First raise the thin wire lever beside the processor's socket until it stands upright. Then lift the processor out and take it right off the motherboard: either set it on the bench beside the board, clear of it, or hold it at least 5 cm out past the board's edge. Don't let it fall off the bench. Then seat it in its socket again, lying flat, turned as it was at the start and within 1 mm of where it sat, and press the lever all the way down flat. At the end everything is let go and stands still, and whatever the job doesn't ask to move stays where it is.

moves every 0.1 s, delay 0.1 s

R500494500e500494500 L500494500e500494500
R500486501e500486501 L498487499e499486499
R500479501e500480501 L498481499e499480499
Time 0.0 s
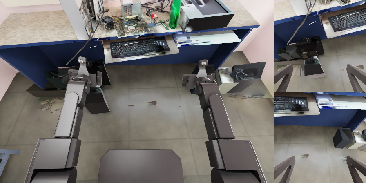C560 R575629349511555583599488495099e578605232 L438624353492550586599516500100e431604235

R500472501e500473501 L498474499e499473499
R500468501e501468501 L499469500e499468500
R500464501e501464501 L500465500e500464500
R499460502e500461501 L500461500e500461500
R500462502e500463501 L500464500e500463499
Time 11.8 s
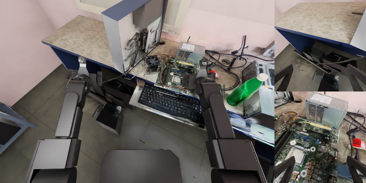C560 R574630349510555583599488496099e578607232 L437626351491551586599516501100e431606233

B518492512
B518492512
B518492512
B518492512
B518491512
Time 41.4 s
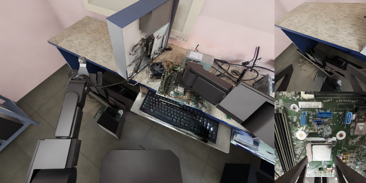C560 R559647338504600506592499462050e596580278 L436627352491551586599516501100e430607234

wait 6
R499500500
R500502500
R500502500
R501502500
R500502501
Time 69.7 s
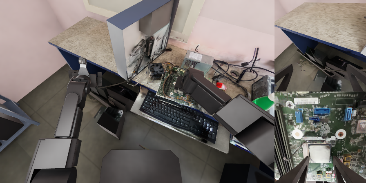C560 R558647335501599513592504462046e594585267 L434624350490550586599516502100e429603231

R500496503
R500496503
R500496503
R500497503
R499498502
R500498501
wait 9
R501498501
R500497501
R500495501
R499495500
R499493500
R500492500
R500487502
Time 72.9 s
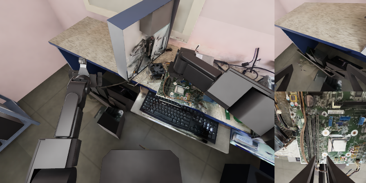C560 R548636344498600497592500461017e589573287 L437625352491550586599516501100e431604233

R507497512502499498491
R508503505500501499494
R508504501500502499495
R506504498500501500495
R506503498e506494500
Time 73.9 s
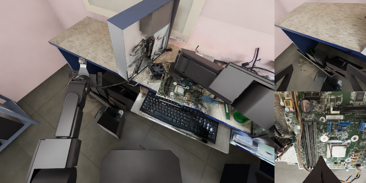C560 R552638347500600498592499461000e591569289 L437625352491550586599516501100e431604233

R501498501
R501498501
R501498500
R501498500
R501498500
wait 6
R507501499
R513503498
R512503497
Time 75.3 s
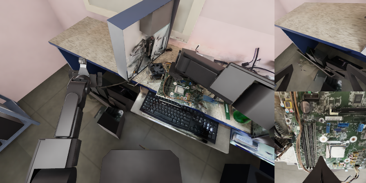C560 R554638347501600499593499462000e591569289 L437625352491550586599516501100e431604233

R508503496
R503505494
R504506493
R506506494e506498498
R506506494e506497498
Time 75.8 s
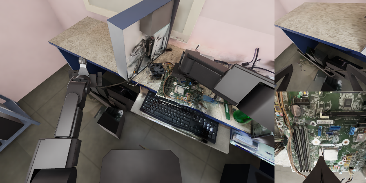C560 R557639346501600500593499462000e594568288 L437625352491550586599516501100e431604233

R507504496
R505504496
R504504496
R503503496
R501504496
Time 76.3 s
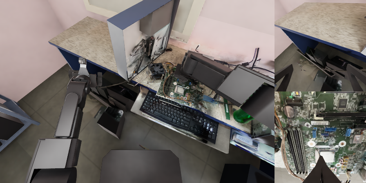C560 R560640346501600500592499462000e596568287 L437625352491550586599516501100e431604233

R500503496
R499503496
R499503496
R499503496
R500502497
R500501498
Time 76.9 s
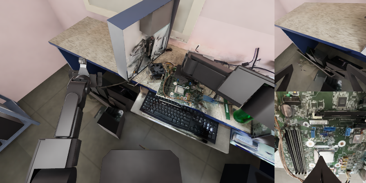C560 R560641345501600499592499462000e596568286 L437625352491550586599516501100e431604233

hold
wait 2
R502502498
R504504497
R506505496
R507504496
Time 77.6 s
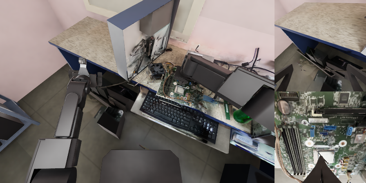C560 R560642344501600499593499463000e597569286 L437625352491550586599516501100e431604233

R508503498
R508502498
R508502499
R508502499
R506500500
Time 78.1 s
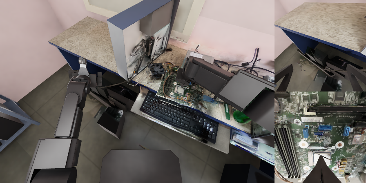C560 R563644342501600499593499463000e598570284 L437625352491550586599516501100e431604233

R506500500
R505499501
R505499501
R505499501
R505499501
R504499501
R502499501
hold
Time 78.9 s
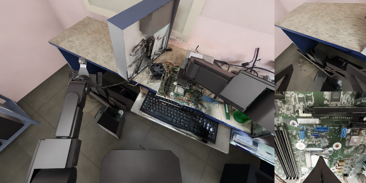C560 R564645342501600499593499462000e599570284 L437625352491550586599516501100e431604233

hold
R499498500
R499498500
R499498500
R499498500
R499498500
R499498500
hold
R502500500
R504501500
R506503500
R507504499
R506504498
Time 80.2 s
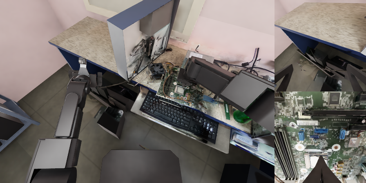C560 R565645343501600500593499463000e599570283 L437625352491550586599516501100e431604233

R505502498
R504502498
R503501499
R502501499
R502501499
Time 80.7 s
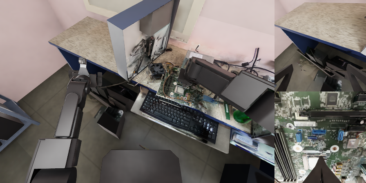C560 R566646343501600500593499462000e599570283 L437625352491550586599516501100e431604233

hold
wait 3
R500501499
R500502499
R500503499
R499503499
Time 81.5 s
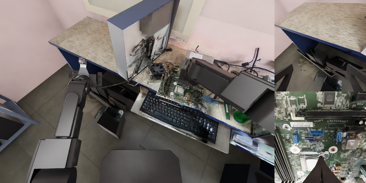C560 R567647342501600499593498462000e599570283 L437625352491550586599516501100e431604233

hold
R498499500
R498499501
R497499501
R499498500
R498498500
R498498500
R498499500
R498499500
R498498500
R498499500
R498499501
R499498501
R499498500
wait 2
R500498501
R501497502
R501497503
R501498504
R501500503
R501501502
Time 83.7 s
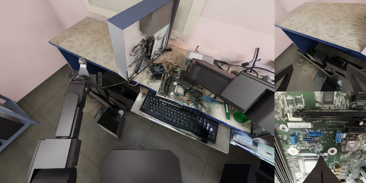C560 R567648342501600499593499462000e599570283 L437625352491550586599516501100e431604233

R500502501
R500503501
R500501502
hold
hold
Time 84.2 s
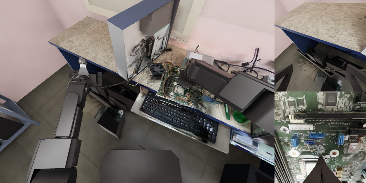C560 R566648343501600499593499462000e598571283 L437625352491550586599516501100e431604233

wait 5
R502499500
R502498501
R502496502
R503496502
R503494501
R503492501
R503487502
R502483503
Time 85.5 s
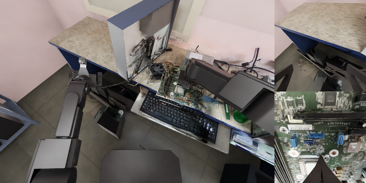C560 R567648343501600498592498461000e598570283 L437625352491550586599516501100e431604233

R502476501503499499520
R501473499505499499520
R496468494509497497540
R492465489511497496540
R489476491507496499539
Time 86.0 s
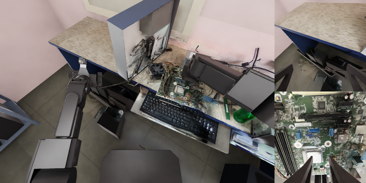C560 R568637343505600505591498458039e603568282 L437625352491550586599516501100e431604233

R492492492502496501520
R499500494499498500508
R501500495
R501499497
R502499497
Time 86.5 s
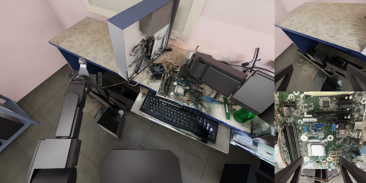C560 R565633341504599509592500461068e605567281 L437625352491550586599516501100e431604233

R501499497
R501499498
R500499498
hold
hold
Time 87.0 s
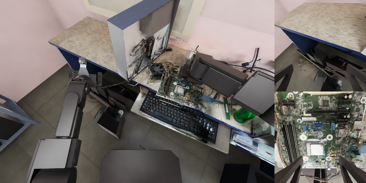C560 R565633341504599509592500462068e605567281 L437625352491550586599516501100e431604233

hold
hold
hold
hold
hold
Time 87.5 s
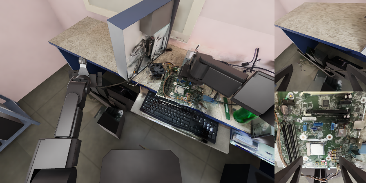C560 R565633341504599509592499461068e605567281 L437625352491550586599516501100e431604233

hold
hold
hold
hold
hold
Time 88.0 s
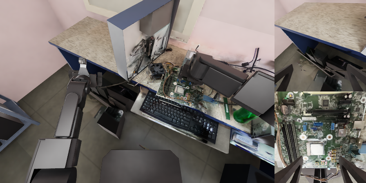C560 R565633341504599509592499462068e605567281 L437625352491550586599516501100e431604233

hold
hold
hold
hold
hold
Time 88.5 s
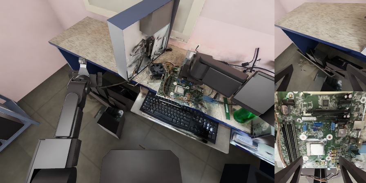C560 R565633341504599509592499462068e605567281 L437625352491550586599516501100e431604233

done
